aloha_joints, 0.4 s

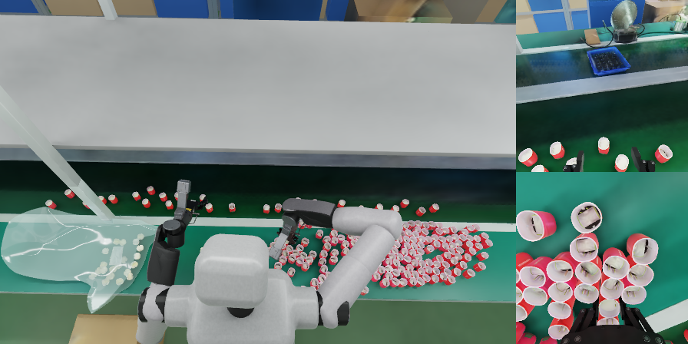R joints 97 43 -127 -108 0 5 58, 337 -161 29, 0 0 -100, 53 85 0, 26. L joints 8 18 1 -127 -23 59 7, 471 226 151, 83 -10 -55, -14 -99 -2, 70. Camera -153 -34 1297, 55 0 -83, 2 -100 1
[0.137, 0.313, 0.024, -2.209, -0.400, 1.035, 0.118, 1.00, 1.686, 0.743, -2.211, -1.881, -0.007, 0.090, 1.012, 0.37]

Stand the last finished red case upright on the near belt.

[0.137, 0.313, 0.024, -2.209, -0.400, 1.035, 0.118, 1.00, 1.734, 0.767, -2.192, -1.916, 0.018, 0.085, 1.056, 0.24]
